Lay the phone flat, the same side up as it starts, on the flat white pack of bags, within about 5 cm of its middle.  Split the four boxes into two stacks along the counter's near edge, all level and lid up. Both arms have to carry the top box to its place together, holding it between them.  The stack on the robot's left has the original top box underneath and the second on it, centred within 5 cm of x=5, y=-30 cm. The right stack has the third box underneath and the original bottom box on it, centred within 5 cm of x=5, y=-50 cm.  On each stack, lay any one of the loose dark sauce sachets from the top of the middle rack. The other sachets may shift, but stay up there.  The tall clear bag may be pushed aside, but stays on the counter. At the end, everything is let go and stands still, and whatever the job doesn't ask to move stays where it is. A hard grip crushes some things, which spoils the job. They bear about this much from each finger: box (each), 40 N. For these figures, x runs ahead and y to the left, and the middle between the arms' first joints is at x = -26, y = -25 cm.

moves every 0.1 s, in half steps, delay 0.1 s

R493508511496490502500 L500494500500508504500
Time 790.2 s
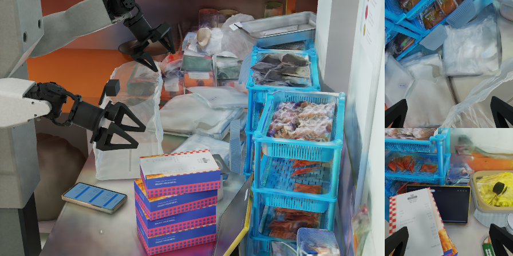C526 R471657555593536490490499401089e312646574 L478659683557582498443537427089e348655681

R483520519494482502500 L498490500503518510500
R474530526490472505500 L500482504503526514500e542506527
R468538528488466507500 L505474508505530514500e554506528
R468540530486464507500 L504476504503530514500
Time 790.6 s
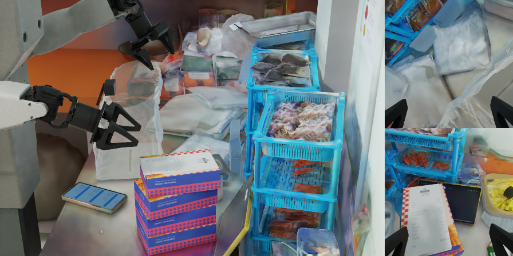C526 R468660561593537506509494401089e309644565 L477656684548587490430531436089e353655687

R468542530486466507500 L500484496501534516500
R468542532486466507500 L497492508505532516500
R468540532486464507500 L497496510505530516500
R470538528486464507500 L493502509505532518500
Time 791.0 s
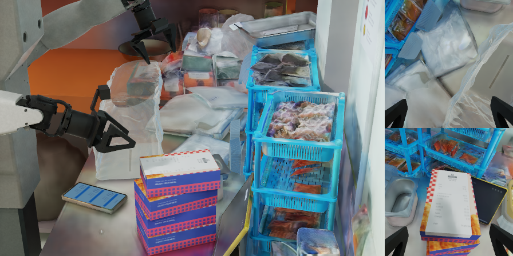C526 R462666570587542526535486407089e306639549 L475654681533592479414521454089e361655698

R470538526486466507500 L493508511505532518500e539456676
R470538528486466507500 L485514511506538522500e545436699
R470538530486464507500 L481518517506542526500e554422705
R472536528486464507500 L479522518506546528500e561414694
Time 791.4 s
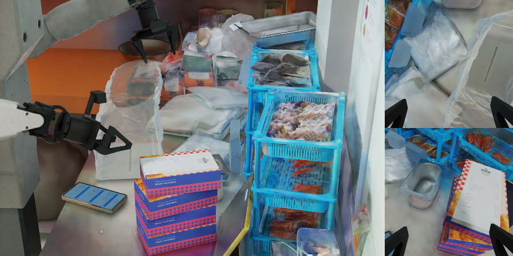C526 R455673578576549544558480421089e308635535 L474655680523594474406515469089e367650716

R476534526488466505500 L477522520508548527500e566410682
R478532526488466503500 L480520524508544525500e562412660
R476534528486466505500 L482518525508540523500e561416638
R478532528486466505500 L488514527507530517500e549424615
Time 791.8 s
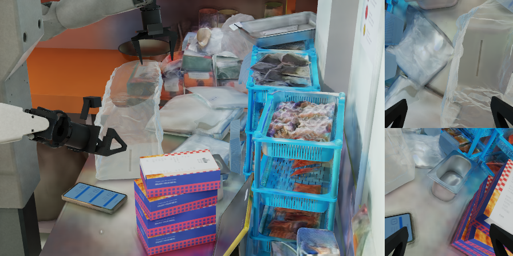C526 R449680585560556557577477441089e313632523 L471658679508595471401504487089e373642734

R480530528488466503500 L494508527507518512500e537434591
R482530525488466503500 L500502524506508504500e525448568
R480532526486466505500 L505498520506500500500
R482530525486466503500 L505498512
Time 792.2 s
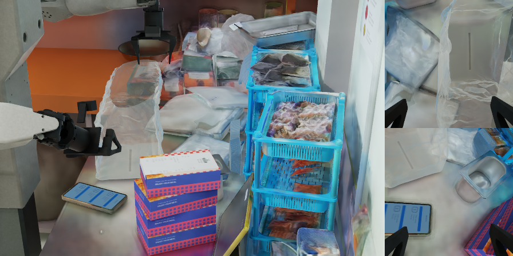C526 R442686593542563566591476465089e322631515 L470658681501596473400500495089e378632748

R486528525488466503500 L502500504e515466537
R486528523488466503500 Le518456547
R490528523488466501500 L501498516
R492528523488466499500 L509494515
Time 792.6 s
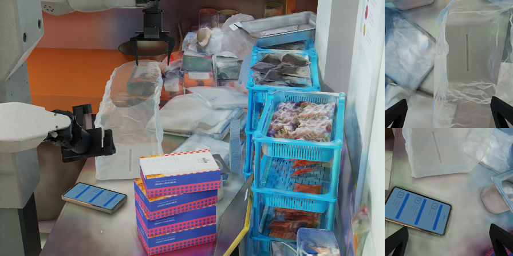C526 R436693600522569568597477492089e331631511 L471659683501597474400500495089e380628752

R494528521490466499500 L498502494e514468531
R495528518490466499500 L491508489e515462537
R499528516490466499500 L499500510
R501526516490466497500 L511494513
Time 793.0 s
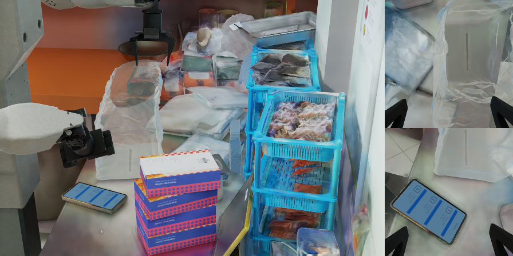C526 R432699604503575566595478520089e341634511 L470659682501597474400500496089e381625756

R503526518490466495500
R503526518492466495500 L494506494e512470527
R505526518494466494500 L496504496e512466529
R509526513493466492500 L503498510
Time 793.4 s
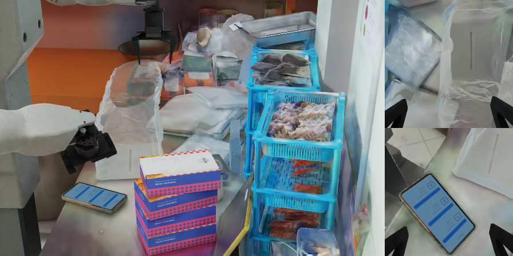C526 R430705608489580560586477546089e351636512 L469660680499596473400498496089e383622758

R509526513493466492500 L511494507
R511524511493466492500 L498502496
R511524511493466490500 L491506493
R515524507495466490500 L496502496e509478517
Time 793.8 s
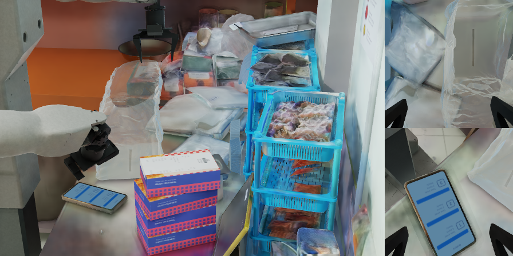C526 R429711609479584550569476568089e359638515 L471658682502596474400500495089e384620760

R513526507495464490500 Le509476517
R513534507495466490500 L503496508
R513538509495466490500 L506496504
R511540507498478494500 L498502496
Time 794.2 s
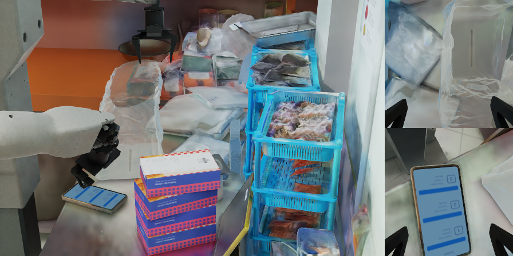C526 R430718610472587540547476585089e366640518 L471658682502596474400501495089e384618761

R510536505498490498500 L496504494
R508532503
R504526506500498500500 Le507486510
R502518506 Le507484512
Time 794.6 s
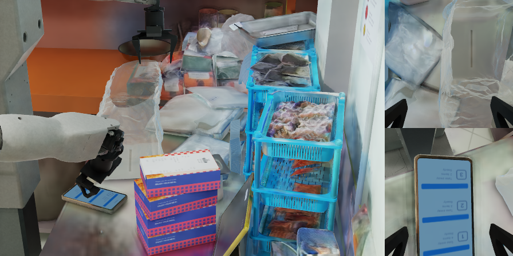C526 R431724610471588537542477588089e369642521 L471659681502596473400500495089e385617762

R503512508 L500498506
R504514506
R504516504
R502516504
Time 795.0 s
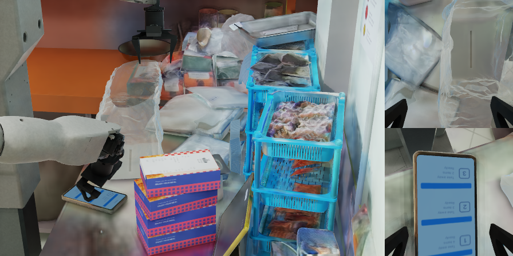C526 R431727610471588537542477588089e369642523 L470659681501596473400500495089e385616763

R502516506
R502510504
R502504506
R502500506
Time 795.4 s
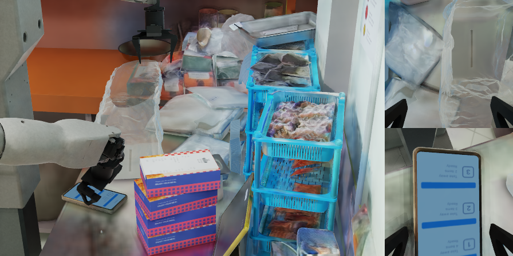C526 R431729610471588537542477588089e369643524 L471659682501596474400500495089e385616763

R502500506
R502500504
R502500504
R502500504
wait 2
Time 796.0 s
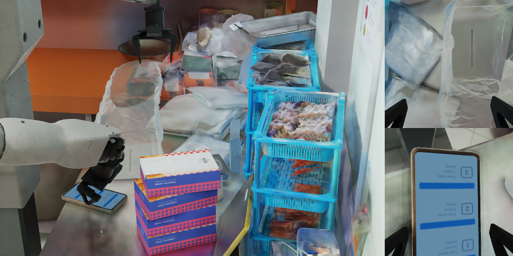C526 R431729611471588537542477588089e370643524 L471659682502596474400500495089e385616763

hold
hold
hold
R502504496500496500500 L500510500500500500460
R501508490 L500520500500502500460
